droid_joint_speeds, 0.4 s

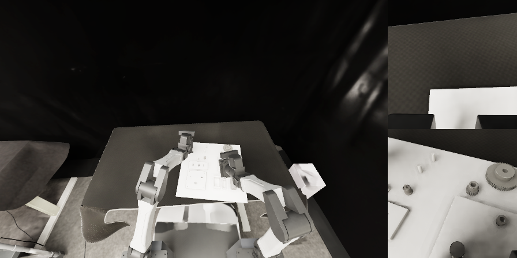R joints 13 96 46 11 -1 0, 400 -153 33, 75 20 -63, 24 -97 -2, 41. L joints -21 131 95 0 -9 -6, 568 60 34, 81 -14 -57, -16 -99 0, 7. Camera -58 20 865, 70 0 -72, -2 -100 -2

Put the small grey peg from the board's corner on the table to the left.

[-0.01, -0.07, 0.05, -0.11, -0.01, 0.00, 0.49, 0.02, -0.13, 0.12, -0.25, 0.02, 0.01, 1.00]
